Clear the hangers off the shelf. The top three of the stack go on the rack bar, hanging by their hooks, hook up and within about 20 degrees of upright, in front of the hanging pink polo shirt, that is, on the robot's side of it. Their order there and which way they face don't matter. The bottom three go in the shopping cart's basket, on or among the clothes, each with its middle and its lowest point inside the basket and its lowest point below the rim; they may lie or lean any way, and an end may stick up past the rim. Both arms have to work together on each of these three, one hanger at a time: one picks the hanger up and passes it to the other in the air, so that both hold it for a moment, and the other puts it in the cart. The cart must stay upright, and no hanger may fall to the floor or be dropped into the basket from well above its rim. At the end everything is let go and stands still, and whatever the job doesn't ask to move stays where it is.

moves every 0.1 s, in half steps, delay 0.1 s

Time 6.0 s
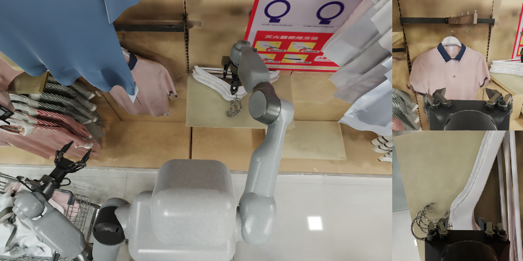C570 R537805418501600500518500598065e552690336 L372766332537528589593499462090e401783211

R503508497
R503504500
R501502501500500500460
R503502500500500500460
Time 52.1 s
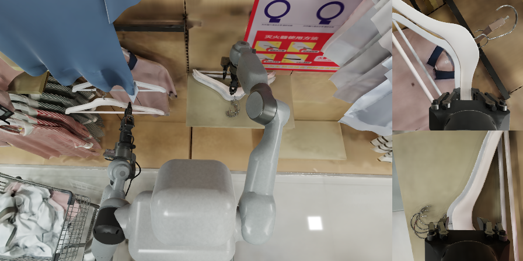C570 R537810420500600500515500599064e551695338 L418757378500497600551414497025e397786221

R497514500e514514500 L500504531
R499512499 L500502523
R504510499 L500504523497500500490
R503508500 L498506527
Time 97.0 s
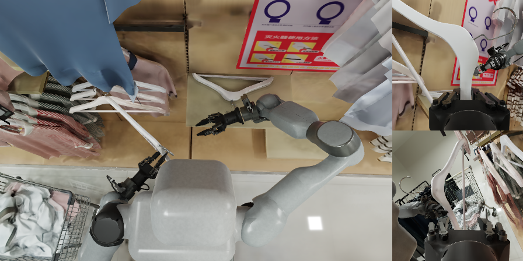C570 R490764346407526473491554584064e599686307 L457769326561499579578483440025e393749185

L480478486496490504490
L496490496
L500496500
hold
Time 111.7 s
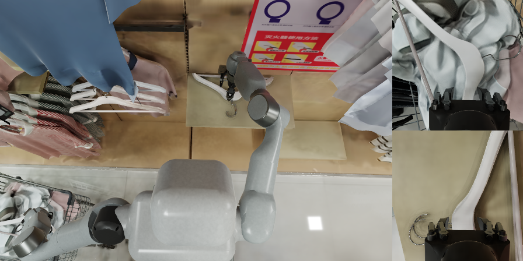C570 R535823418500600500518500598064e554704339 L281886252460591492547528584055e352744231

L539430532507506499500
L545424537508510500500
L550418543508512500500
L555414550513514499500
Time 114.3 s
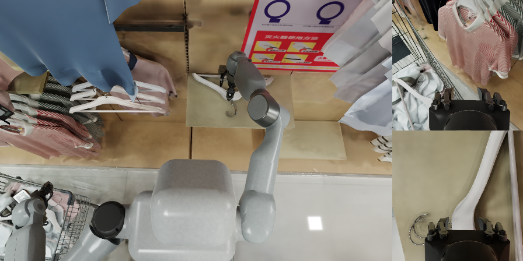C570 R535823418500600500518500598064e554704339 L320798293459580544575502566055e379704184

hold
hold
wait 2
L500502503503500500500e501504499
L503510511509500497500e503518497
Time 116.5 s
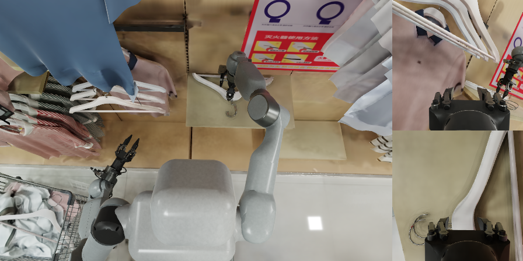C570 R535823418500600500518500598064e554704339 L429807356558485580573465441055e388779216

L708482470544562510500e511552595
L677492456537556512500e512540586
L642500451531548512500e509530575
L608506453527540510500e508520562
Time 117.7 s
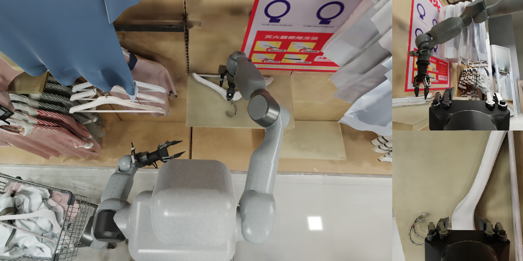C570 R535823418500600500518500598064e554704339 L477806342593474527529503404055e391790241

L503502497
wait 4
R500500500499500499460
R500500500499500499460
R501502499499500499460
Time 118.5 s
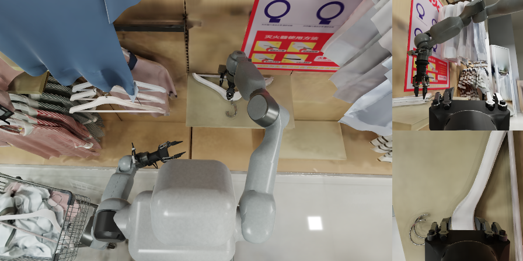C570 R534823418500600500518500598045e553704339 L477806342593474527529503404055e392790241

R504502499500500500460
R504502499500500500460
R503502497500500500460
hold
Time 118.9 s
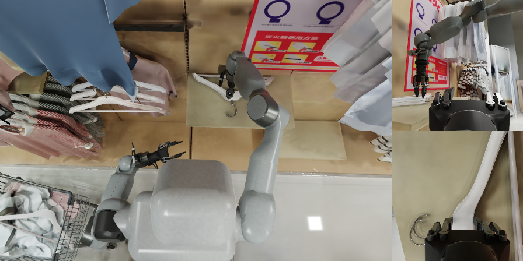C570 R534823418500600500518500598045e553704339 L477806342593474527529503404055e392790241

hold
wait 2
R503482494
R502462490
R496438482499502501490
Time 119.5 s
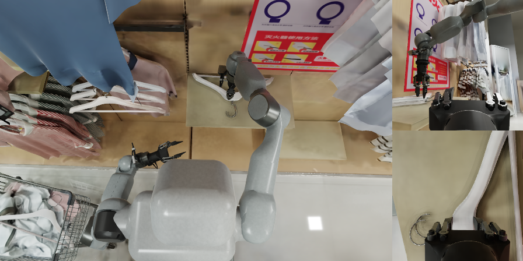C570 R535821416500600499518501598045e555700338 L477806342593474527529503404055e392790241

R493422473497504506490
R486418455494508511490
R482416442493512515490
R475416429491512520490
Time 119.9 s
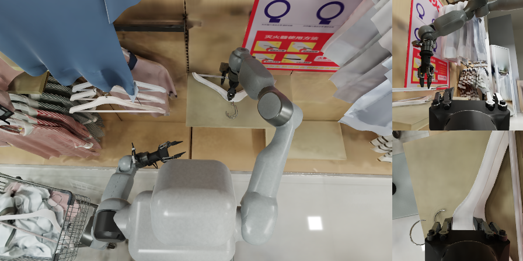C570 R532805404492599493524509597045e564687332 L477806342593474527529503404055e392790241

R474414422490514521490
R476414418490514521490e552426444
R474414419491514523490e543426441
R483418419491514520490
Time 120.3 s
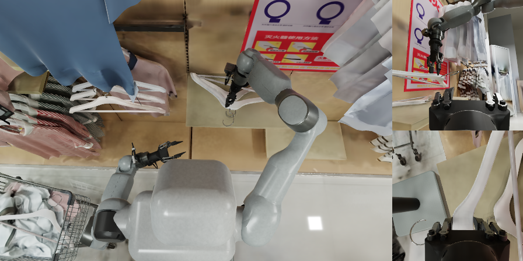C570 R526791388478597487531520593045e574676323 L477806342593474527529503404055e392790241

R481418418488516520490
R477420416490516521490e538444433
R474420419490514521490e528440431
R478436432491510520490
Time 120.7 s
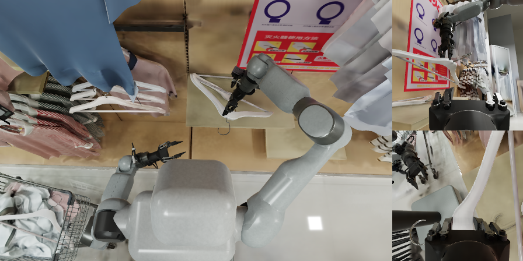C570 R521775369461590481537534586045e583666310 L477806342593474527529503404055e392790241

R471450444494506523490
R478468460496504518490e507474468
R465478467497502523490e499478479
R455486465497500528490
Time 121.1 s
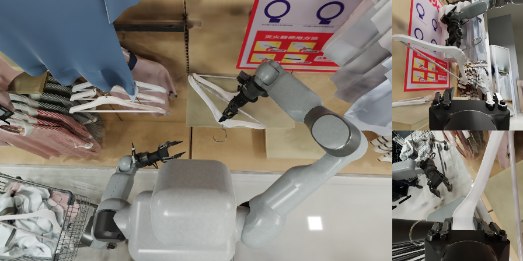C570 R515770361448583479534542584045e587664304 L477806342593474527529503404055e392790241

R442494464498498535490
R440500470498498538490e530536502
R437502469497498540490e525540509
R440506470498498538490
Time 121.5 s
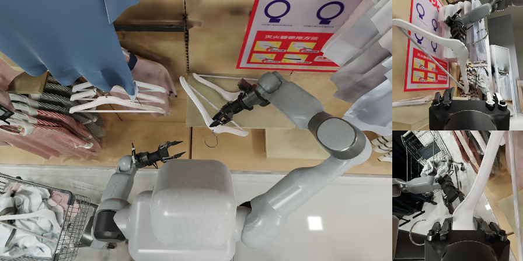C570 R503769354429566477520550584045e592669304 L477806342593474527529503404055e392790241

R438506468498496538490
R440504470497496537490
R461502480497498523490
R468500484497498520490
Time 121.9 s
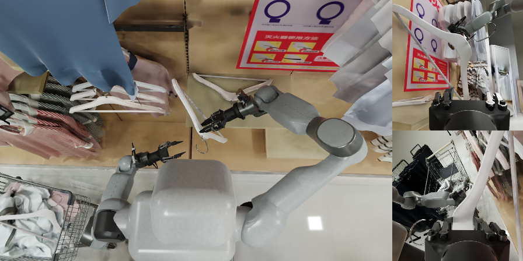C570 R493771348416548474506555584045e596678307 L477806342593474527529503404055e392790241

R463494488500498523490
R466502485498498521490
R473500490500500517490
R479498493498500513490
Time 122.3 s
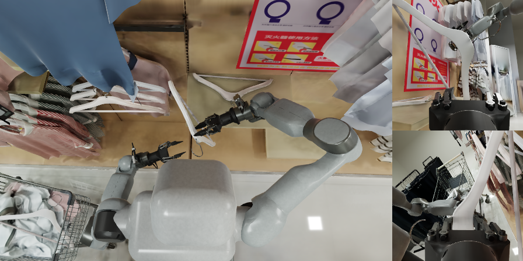C570 R486771346411536473497555584045e596684310 L477806342593474527529503404055e392790241

R480496494500500511490
R483496494501498510490
R486496497500498508490
R486494497500500508490
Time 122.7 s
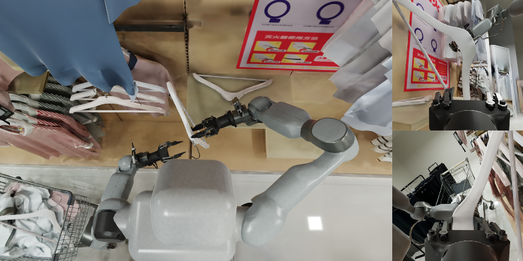C570 R484772344409530472493555583045e597688311 L477806342593474527529503404055e392790241

R484496498500500508490
R486496497500500508490
R490496498
R494494503
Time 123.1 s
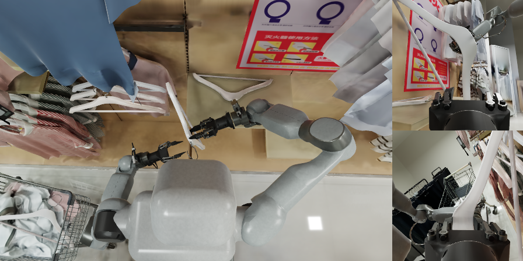C570 R482772343408526472491555583045e596690312 L477806342593474527529503404055e392790241

R496492504
R496494504
R497494503
R497492503
R497494503
R499496501
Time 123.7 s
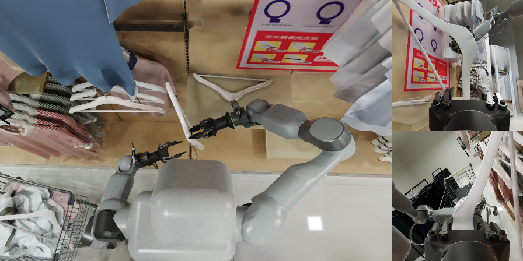C570 R481771343407526473491555583045e596690313 L477806342593474527529503404055e392790241

hold
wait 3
L521482505
L541466510501504499500
L556454512503506497500
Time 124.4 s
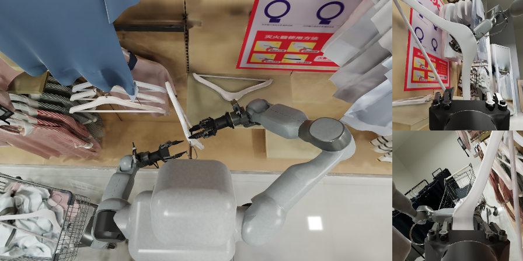C570 R481771344407526473490555583045e596690313 L481803342593474526528503404055e393791241

L561456516503504497500
L541470508
L520484503
L508494503
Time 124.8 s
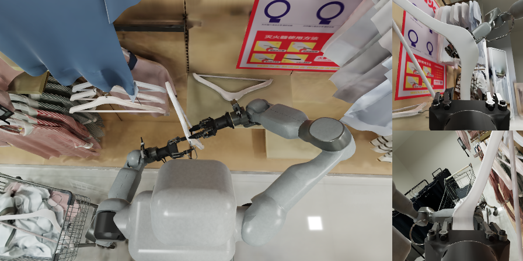C570 R481771344407526473490555583045e596690313 L489798345593472524526504404055e396793244

L508494503
L508494503
L510494504
L511494503
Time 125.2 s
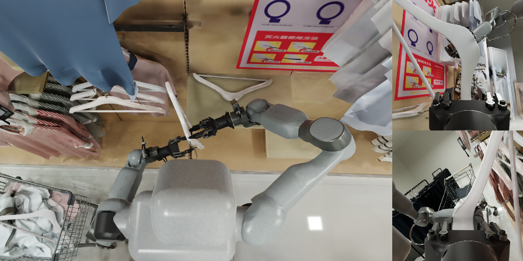C570 R481771344407526473490555583045e596690313 L491797345593472524526504404055e397793245

L510494502
L507494502
L507494502
L508494503
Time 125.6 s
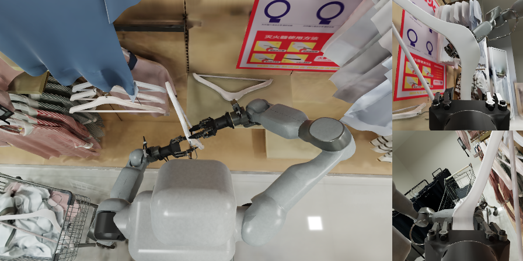C570 R481771344407526473490555583045e596690313 L492796346593472524526504404055e397794245

L510494502
L506496503
hold
L500498500500502500460
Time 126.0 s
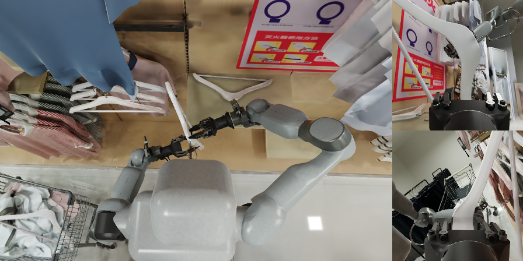C570 R481771344407526473490555583045e596690313 L493796346593472524526504404055e398794246

L500500500500502500460
L499500501499500501460
L499500501499500501475
L499500501500500500476
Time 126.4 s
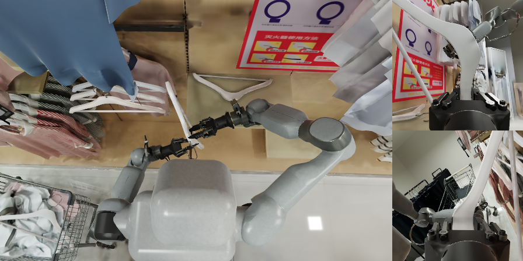C570 R481771344407526473491554583045e596690313 L494795346593473523525504403025e398794246

L500500500500500500476
hold
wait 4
R500500500500498500520
R500500500500498500520
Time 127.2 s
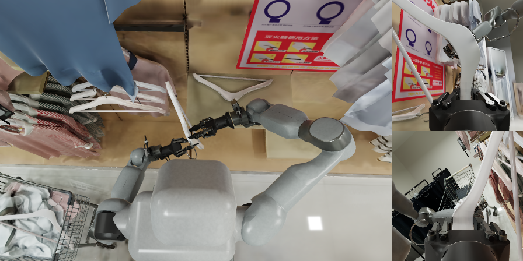C570 R481771344407526472490554583047e596690313 L494795346593473523525504403025e398794246

R499500501500500500517
R500502503500502500506
hold
hold
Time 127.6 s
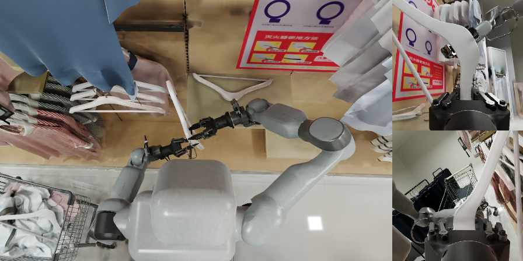C570 R481771344407526472490554583064e597690312 L494796346593473523525503403025e398794246

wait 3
R520486506
R539470512
R549466519
R546468519
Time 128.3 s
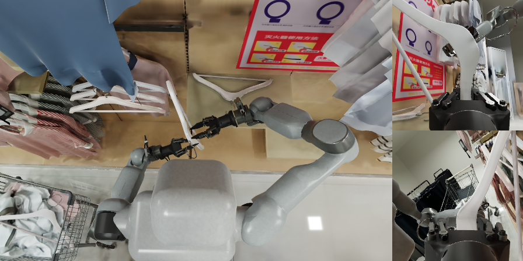C570 R487766345407525472490555583064e598689310 L494796346593473523525504403025e398794246

R528482512
R510494507
hold
hold
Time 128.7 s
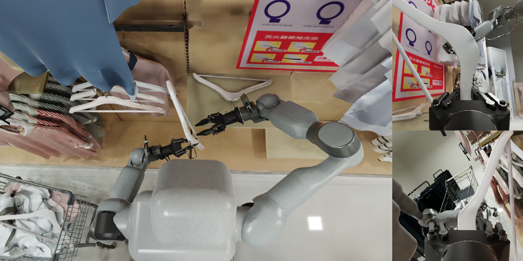C570 R490764346407525473490554583064e600688307 L494796346593473523525504403025e396793242

L479486490496490501490
L459470478490480504490
L444454462486472505490
L437442458486468505490
L434438452486468505490
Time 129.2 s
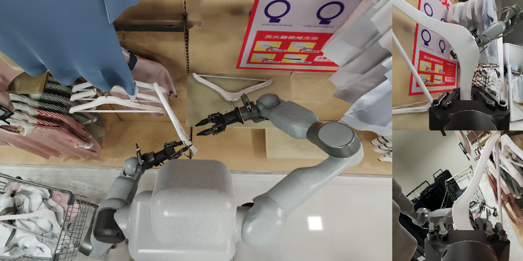C570 R490764346407525473490554583064e600688307 L482789341587480544544495410025e392785225

L436438454486468505490
L436438454483468505490
L436438454483468505490
L436438454486468505490
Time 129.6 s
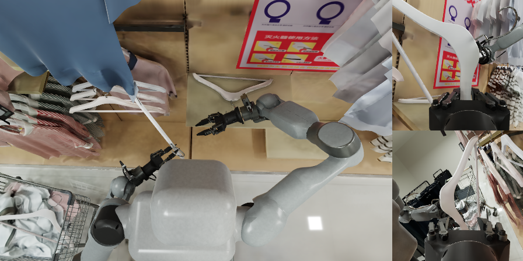C570 R490764346407525473490554583064e600688307 L468778332574490566565487425025e390766200

L436440457484468507490
L444448462486472505490
L452452468487476504490
L473472481493486501490
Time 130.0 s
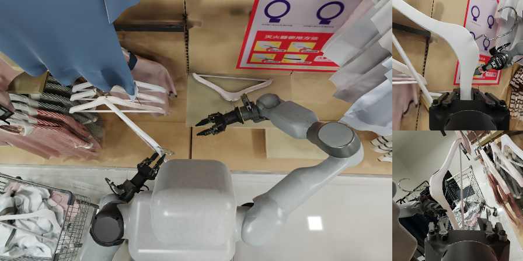C570 R490764346407525473490554583064e600688307 L455768325558501581580483443025e395747182

L494488494
hold
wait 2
L491504506499498501490e499502501
L463516519494490503490e497504503
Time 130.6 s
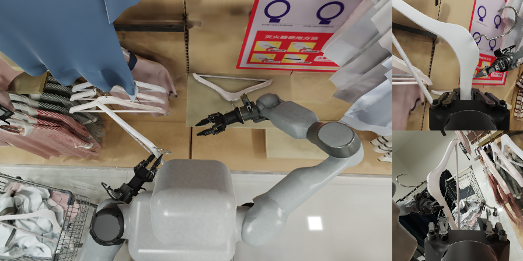C570 R490764346407525473490554583064e600688307 L454767324557502582581483444025e397742179

L423534536490478504490e497506503
L382554551486466505490e497512506
L342566556482456507490e496516507
L303570553477448508490e494516508
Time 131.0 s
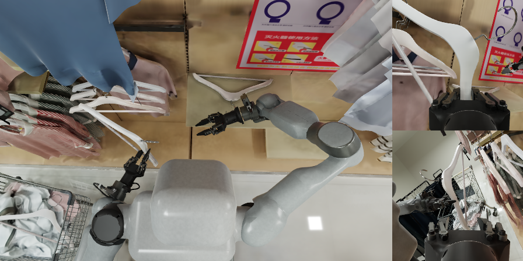C570 R490764346407525473490554583064e600688307 L431777334535512593592480467025e397743180

L269570541476440510490e494518511
L240564519476434510490e493520513
L220554494474430508490e493522513
L208540464474426508490e493524515
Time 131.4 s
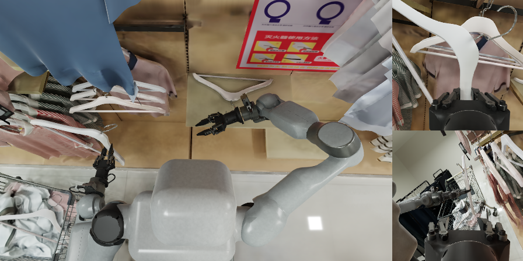C570 R490764346407525473490554583064e600688307 L378791338488532594597484518025e396747182

L210524431476424507490e493524515
L226510399477424505490e493522515
L247496372480426503490e493522515
L277486354482430498490e493522515
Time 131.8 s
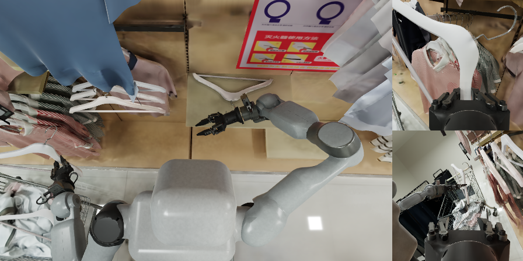C570 R490764346407525473490554583064e600688307 L321794318441546566572493569025e394752185

L310478345485436496490e493522515
L345474344487442496490e493520515
L378474348489446494490e493518515
L408476363492454491490e493516515
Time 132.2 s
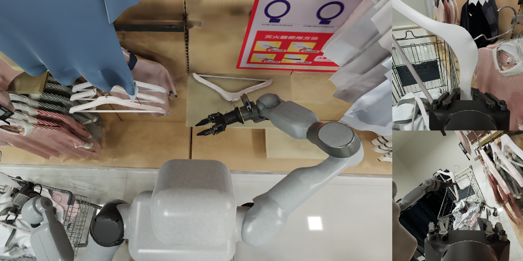C570 R490764346407525473490554583064e600688307 L288791286422555530535500594025e393756188

L431476383494464491490e493514513
L450482403496472493490e494510511
L468486430496480496490e496508507
L484492460497488497490e496504504
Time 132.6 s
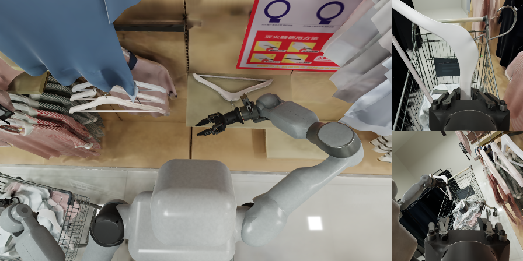C570 R490764346407525473490554583064e600688307 L277787265421560510515502599025e392758190

L493496487e497502503
L497498497
hold
hold
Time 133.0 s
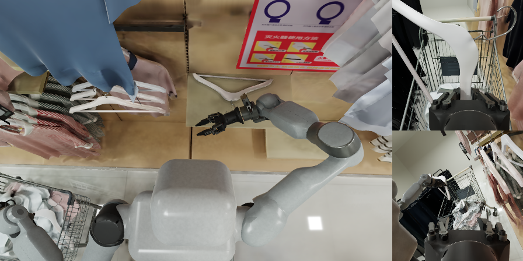C570 R490764346407525473490554583064e599688308 L277787264421560509513502599025e392759190

hold
R506514506500498494500e494498506
R519550526503498480500e479494521
R540598553506496463500e458492540
R564636577509494446500e438492557
R586652603514494434500e420494570
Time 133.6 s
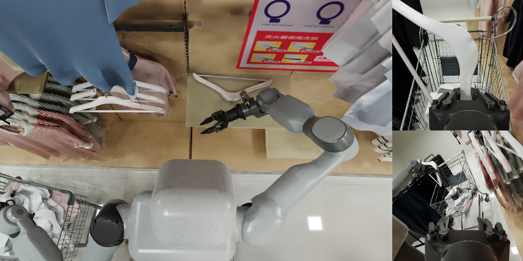C570 R499782356417549471501552585064e592687315 L277787264421560509513503599025e392759191

R606648626519492425500e404496574
R618628644524492421500e393502574
R615594658526490424500e386508569
R604558664529488430500e385514559
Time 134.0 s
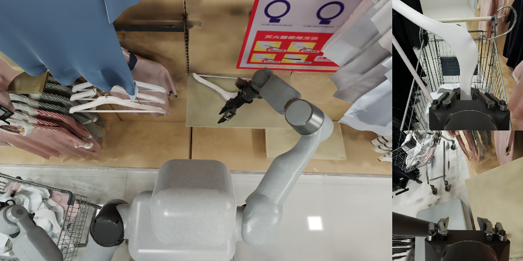C570 R527809389464591481521528594064e571687329 L276787264421560509513503599025e392759191

R584526661532490435500e393516548
R559502641529492447500e406516536
R531488609523492464500e426514524
R513490565514494478500e455510514
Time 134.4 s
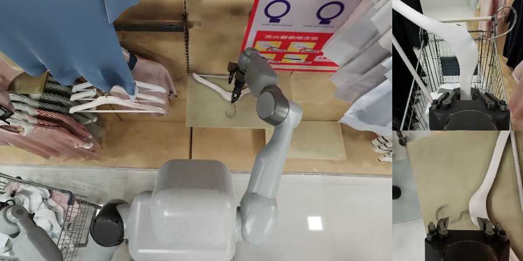C570 R539809413496600497522504598064e556689335 L276787264421560509513503599025e392759191

R504498527506498492500e482506507
R499504504
R501504499
R499504499
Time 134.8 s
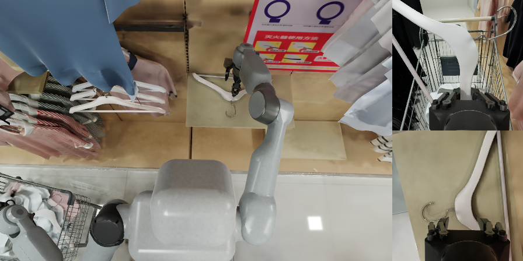C570 R540809417500600500521500598064e552690337 L276787264421560509513503599025e392759191

R499504499
R499504499
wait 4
L499520504499502496490e494498503
L493576515494506489490e482494507
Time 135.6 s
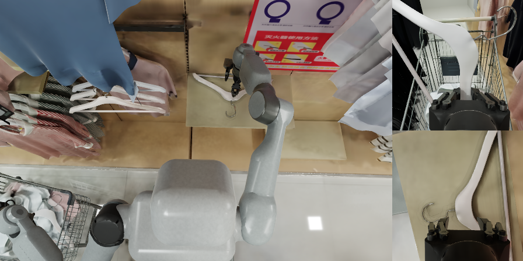C570 R539809417499600500521500598064e552690337 L276787264421561509513503599025e390758191

L493648521489512477490e464486512
L497702508481516469490e453480518
L505724479474518467490e446476522
L513720448469516468490e446474525
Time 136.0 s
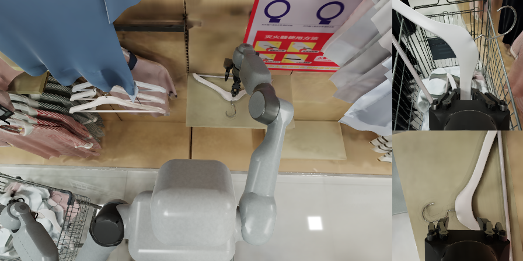C570 R539809417499600500521500598064e552690337 L276823268435576511527509596025e383755195

L517692422468512473490e452476525
L512644418472510480490e462480521
L508586436482506490490e479486512
L503534466492502497490e491494503
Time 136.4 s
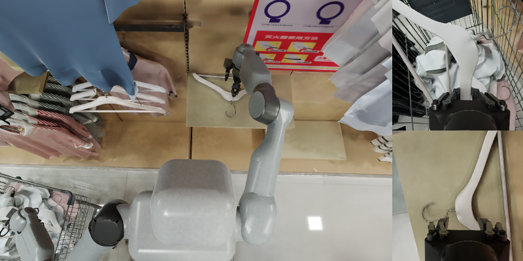C570 R540809417499600500521500598064e552690337 L278853255448585501536522591025e375752199

L502508490
hold
hold
hold
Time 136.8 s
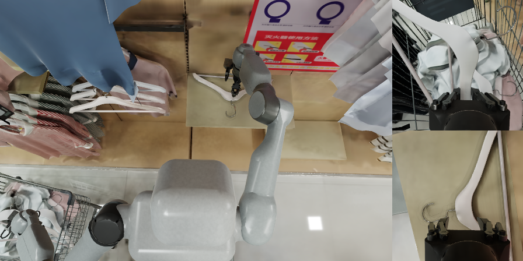C570 R540809417499600500521500598064e552691337 L278854254448585500537522590025e373750199

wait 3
R494510503 L500510500499500499490
R490520504 L500520500499502496490
R484526504 L501524501497502494490e467472515
R480526505 L501524499e462464518
R480524505 L499522493494502497490
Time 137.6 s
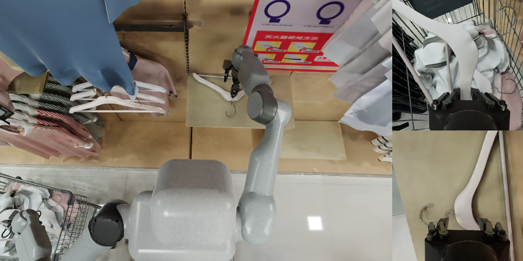C570 R538814417500600500521500598064e551694338 L278859255450587500539523589025e369748202

R483522505 L504528490494502494490
R484520504e504526504 L501530499496502496490
R484520504e506526503 L501530501496504496490e464474529
R484522501500502500500 L501530499496502496490e459468532
